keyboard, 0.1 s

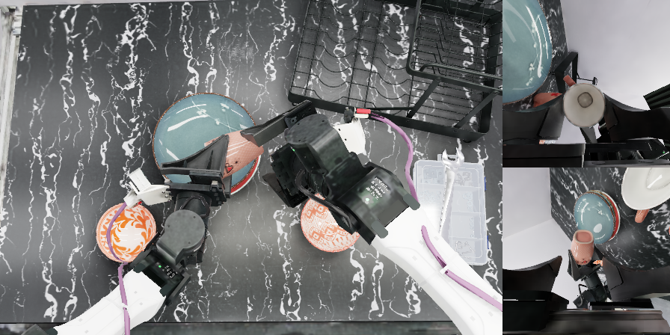R 20 793 228, -39 74 55, 41 67 -61, 90. L -52 838 245, 10 16 98, -8 -98 17, 67. Camera 1025, 0 97 25, 100 0 0

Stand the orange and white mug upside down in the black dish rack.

R> a2 f8 w6 L> a1 w1 x41
